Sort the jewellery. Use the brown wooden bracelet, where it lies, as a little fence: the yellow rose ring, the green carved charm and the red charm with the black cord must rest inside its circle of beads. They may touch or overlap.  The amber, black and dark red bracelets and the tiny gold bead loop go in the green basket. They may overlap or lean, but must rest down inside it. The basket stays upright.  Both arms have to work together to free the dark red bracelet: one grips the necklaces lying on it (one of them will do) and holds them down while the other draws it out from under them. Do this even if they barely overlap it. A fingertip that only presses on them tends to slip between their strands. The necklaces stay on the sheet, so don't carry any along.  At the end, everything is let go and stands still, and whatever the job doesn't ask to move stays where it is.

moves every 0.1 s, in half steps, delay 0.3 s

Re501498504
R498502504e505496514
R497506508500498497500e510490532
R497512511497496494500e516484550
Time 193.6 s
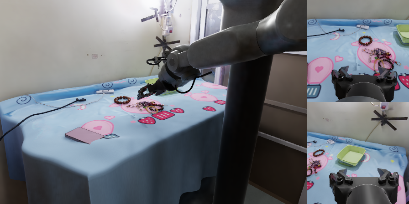C521 R595533541431559542553502585090e708465443 L495572453455559567582498557090e574498333

R495516515496494493500e520478569
R495520521498492491500e519474583
R489524524498492491500e517468598
R483526526496492490500e512464614
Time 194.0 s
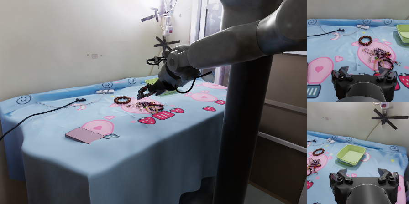C521 R594534543432561540552502585090e709463450 L495572453455559567582498557090e574498333

R476528524496490487500e504464626
R469530526496488487500e494462636
R461534525495488486500e481462645
R452538525496488484500e466464653
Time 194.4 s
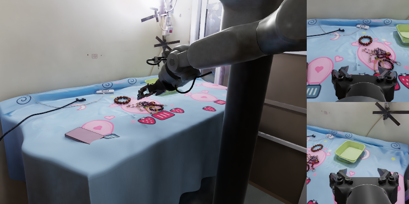C521 R592539548434566536549502587090e712457469 L495572453455559567582498557090e574498333

R441542516496486484500e449468658
R433546510495486486500e434472656
R423548502495486483500e415478653
R415552493495484483500e397486648
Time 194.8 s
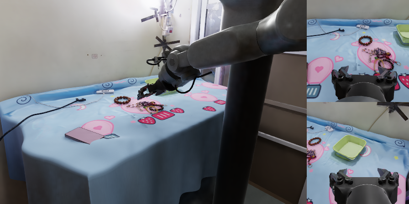C521 R585546554439573530545500589090e707450496 L495572453455559567582498557090e574498333

R407552479496484484500e382492638
R405558468495484483500e369502626
R400560450494484484500e359508613
R399558443496484484500e349514598
